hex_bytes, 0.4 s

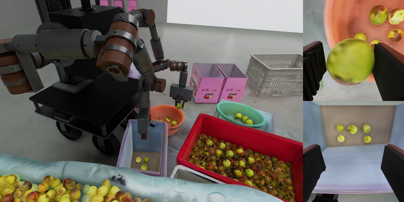R -33 644 667, 0 100 0, -9 0 -100, 57. L 192 738 1029, -3 100 -3, -93 -2 38, 40. Base. Camera 952, 0 56 83, 100 0 0

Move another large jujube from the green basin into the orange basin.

80080080080080080038980C8F08AB8027E791187F800800800
